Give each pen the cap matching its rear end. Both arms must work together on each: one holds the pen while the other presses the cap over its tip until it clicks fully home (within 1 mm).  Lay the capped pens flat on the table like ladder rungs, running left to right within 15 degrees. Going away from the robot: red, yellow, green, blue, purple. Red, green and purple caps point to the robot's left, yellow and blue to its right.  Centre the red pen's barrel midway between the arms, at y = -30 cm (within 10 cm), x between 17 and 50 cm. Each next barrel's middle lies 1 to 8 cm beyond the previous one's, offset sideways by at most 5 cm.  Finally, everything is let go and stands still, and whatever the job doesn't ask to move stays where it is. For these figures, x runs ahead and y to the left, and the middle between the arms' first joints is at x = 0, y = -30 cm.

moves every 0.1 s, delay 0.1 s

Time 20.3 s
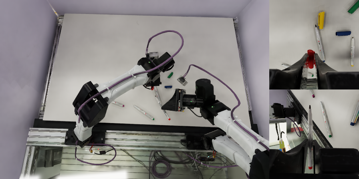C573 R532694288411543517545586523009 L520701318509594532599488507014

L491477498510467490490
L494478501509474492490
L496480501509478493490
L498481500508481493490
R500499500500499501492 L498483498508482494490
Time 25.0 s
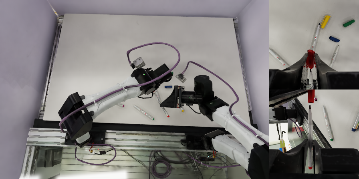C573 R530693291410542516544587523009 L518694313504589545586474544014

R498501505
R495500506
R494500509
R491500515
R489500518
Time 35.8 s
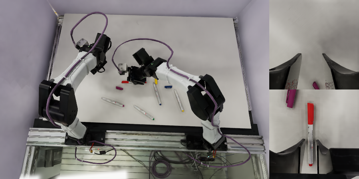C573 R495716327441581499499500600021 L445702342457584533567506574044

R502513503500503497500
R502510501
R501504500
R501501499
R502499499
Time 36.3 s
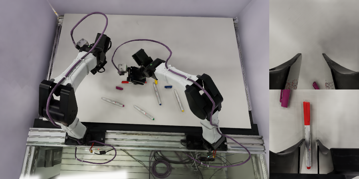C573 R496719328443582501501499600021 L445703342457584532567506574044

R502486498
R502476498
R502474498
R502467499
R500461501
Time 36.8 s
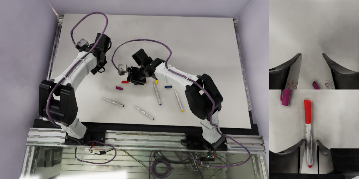C573 R497719327444583500502501600021 L445703342457584532567505574044

R498457503
R498456504502501503500
R499456504502501503500
R499456504502501504500
R498455505503501504500
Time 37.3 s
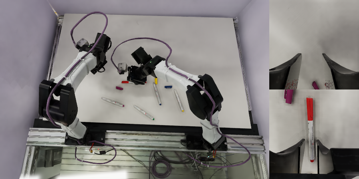C573 R497715326447585498502504600021 L445702342458584533567505574044

R498455505503502505500
R498455505503502505500
R498458505503501505500
R497460506504501505500
R497463506504501505500
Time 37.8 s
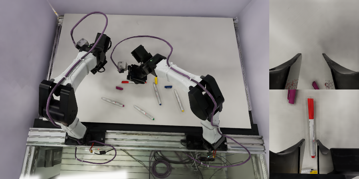C573 R497712326447585498503504600021 L445702342458584533567505574044

R498464506504501505500
R498464506504501505500
R497465506504501505500
R497467506504500505500
R498476505503500504500
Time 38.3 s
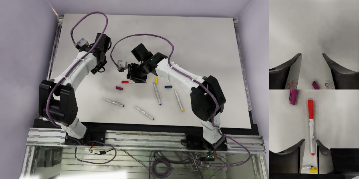C573 R497705327445583501503501600021 L445702342457584532567505574044

R500491502
R502505498
R502510498497500498500
R501510498
R500509499
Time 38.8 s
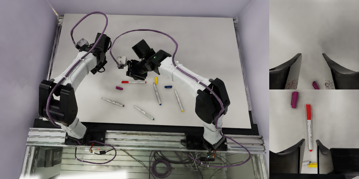C573 R496701328443582502503499600021 L445702342457584532567505574044

R499509499
R499508499
R499508499
R499506500
R499503500
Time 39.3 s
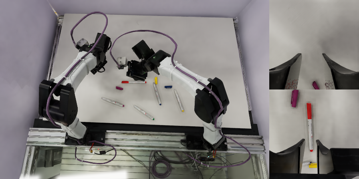C573 R497703328444583501503501600021 L445702342457584532567505574044

hold
R499498500
R499498500
R499498501
R499498501
R499498501
R499498501
R499498501
R499498501
hold
R509498505500504500500
R518499510499509498500
R532499515498515497500 L503500501
R543500517497519495500 L507501501500501500500
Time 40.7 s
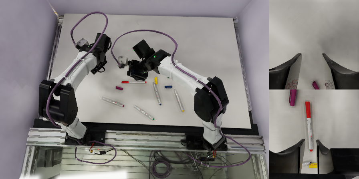C573 R498703329444583502507503600021 L445702342457584532567505574044

R541500513498518494500 L508501502
R544497511498519494500 L515501503501503500500
R545495509498520493500 L521500504501503500500
R541496505498518494500 L521500505502503500500
R542497504498518493505 L530500506502503499500
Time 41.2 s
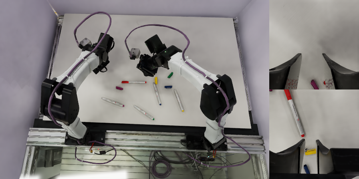C573 R512704336449585509529507595021 L449703343459585534570505572044

R543499503498518493505 L536501507503504499500
R545500501497518492500 L543500508504504499500
R546500500497519492500 L548501506504505499500
R546499500497519492500 L547500504504504499500
R547500497497519492500 L545500503504504499500
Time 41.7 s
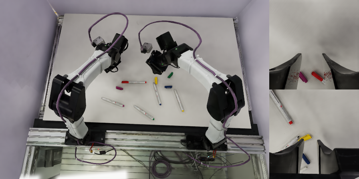C573 R525704340455588517549508587025 L465703345464585539576502565044

R536500495497515493500 L530500502503501500500
R536500493497515493500 L529500500503501500500
R537500493497515493500 L531500498503501500500
R542501491496517493500 L539499497504503500500
R535500491497514493500 L531499497503502500500
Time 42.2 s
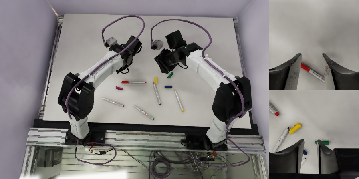C573 R536704341462590522564509576026 L480704345469585543580499560044

R537500492497515493500 L531500496503502500500
R537501490497515493500 L530500496504501500500
R541502488496517493500 L538500495504502500500
R535501488497514493500 L530500495504502501500
R536500489497515493506 L532499492503503501500
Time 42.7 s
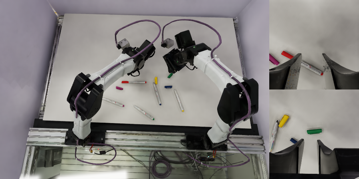C573 R549703341470592525578509562026 L497704342475584548584495553044

R537501487497515493506 L530499491503502501500
R540502485496517493500 L536499490504502500500
R533502485496514493500 L528500492504501500500
R535502486497515493500 L529501488504502500500
R535502484496516493500 L529500487503502500500
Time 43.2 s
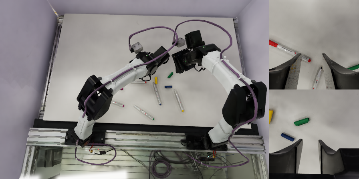C573 R559703341477593528588507547031 L510704337480584550587492548044

R539503481496517493500 L535499487504502500500
R532501484497514494500 L528499489504502500500
R531501484497514493500 L528500486504502501500
R528502483496515493500 L526500484503502501500
R529503481495516493500 L533499483504502500500
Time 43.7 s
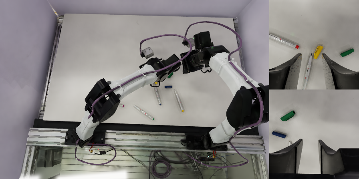C573 R568703339484594529595506532031 L522704332485584553590489543044

R526504481495513493500 L526500486504501500500
R515503483496511494500 L526500482503502500500
R503503484496509494500 L525500482503502500500
R494503485496508494500 L531500480504502500500
R494503485496506494500 L524500484504501500500
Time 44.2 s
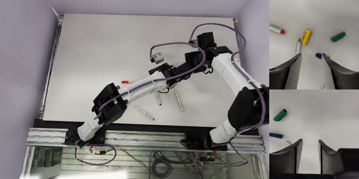C573 R571703337489595528598506519031 L535704324490583555592486537044

R497503487497505494500 L524501480504502500500
R502503490497505495500 L523501478503502500500
R503503492498505494500 L528499477504502500500
R504503492498503495500 L523499482504501500500
R504503492498502494500 L522500478503502500500
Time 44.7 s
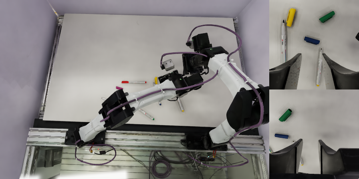C573 R568704336491596527599506515031 L546704316496583556593483532044

R505503492498501495500 L517501479503501501500
R505503492498501495500 L517500481503501500500
R505503493498500495500 L517500482504501500500
R505503493498500495500 L511501485503500501500
R505503493498500495500 L508500489503500501500
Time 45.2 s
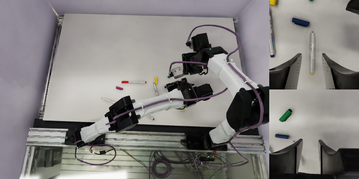C573 R568704336492596527599504514031 L555705306500582557594481527044

R504503494498500496500 L506500492503499501500
R504502495499500497500 L504500494503499501500
R503502497 L504500493503499501500
R501502498 L504500493503499501500
R501502497 L504500493503499501500
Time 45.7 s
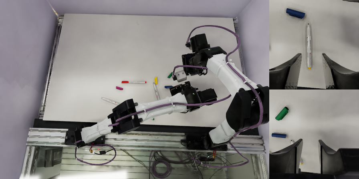C573 R569704335496596526599501514031 L557705303502583556595480526044

R500502497 L504500493504500501500
R500501498 L503500495504500501500
L500501497503499501500
R499498501 L499501499503499501500
R499498501 L498501501503498501500
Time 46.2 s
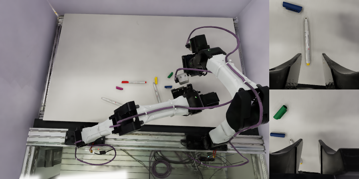C573 R569705334496597525599500514031 L559705300503582557595480525044

R499498501 L498501502503498501500
R499498501 L498501501503498501500
R499498501 L498501501503499501500
R499498501
R499498501 L499502499
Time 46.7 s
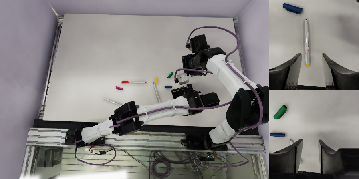C573 R569705334496597525599500514031 L559704301502581559594479526044

R499498501 L498502500
R499498501 L498503500
L498503500
L499502500
hold
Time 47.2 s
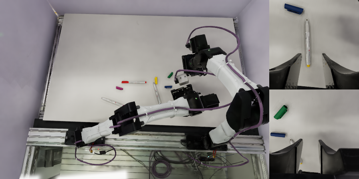C573 R569704334496597526599500514031 L558705301501581559595480525044

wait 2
L499507503
L498514507500499500500
L497523509500499500489
L499524511500499498489
L500525510500499498490
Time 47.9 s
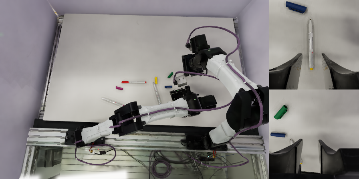C573 R569704334496597526599500514031 L557712301499581559595482526034

L500522511
L503513511501499497500
L503512509
L501510507
L500508506
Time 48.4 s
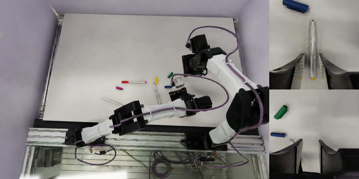C573 R569704334496597526599500514031 L557718302500581559594480526032

L499508504
L498508502
L497509502
L496509501
L496510501
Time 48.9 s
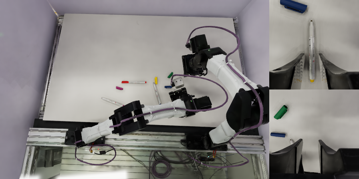C573 R569704334496597526599500514031 L558718302501580560594479526032

L496510500
L496510500498501501468
L496510500497501501468
L497509500497501501480
L498507500497501501492
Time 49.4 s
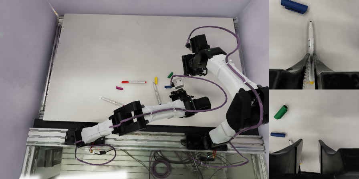C573 R569704334496597526599500514031 L558719302501579561594478526009

L498507500497500501492
L498507500497500501492
L498507500497500501492
L498507500497500501492
L497495500497500501492
L497482500497500501492
L496468501497500501492
L496453503497500500492
L498446505
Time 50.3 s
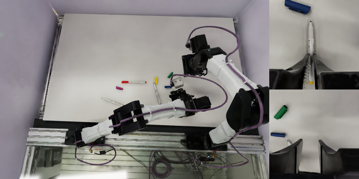C573 R569704334496597526599500514031 L556716302499580560595481527009

L488446510495500497492
L477448514492501496492
L477455512492501496492
R498500501 L471457516491502493492
R496500501500501500500 L470462516490504490492
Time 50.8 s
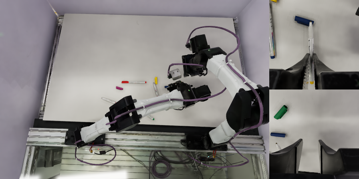C573 R569704334496597526599500514031 L550707309498584554594483531009

R494500501 L467471514489506489492
R489501501 L468471518490507485492
R486501502499502501500 L472470520491508482492
R484503501498503500500 L475470518492509480492
R475505501498505500500 L477469516494511478492
